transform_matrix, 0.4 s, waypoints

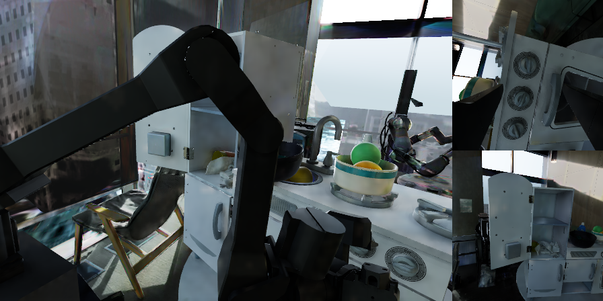R 346 -397 404, 84 -52 -18, -27 -11 -96, 82. Camera -73 -353 674, 85 47 -24, 50 -86 6
matrix: -0.477 -0.272 0.836 0.346 -0.848 -0.107 -0.519 -0.397 0.230 -0.956 -0.180 0.404; gripper: 0.082

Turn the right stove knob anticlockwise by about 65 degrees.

matrix: -0.467 -0.332 0.820 0.327 -0.855 -0.069 -0.515 -0.376 0.228 -0.941 -0.251 0.406; gripper: 0.086
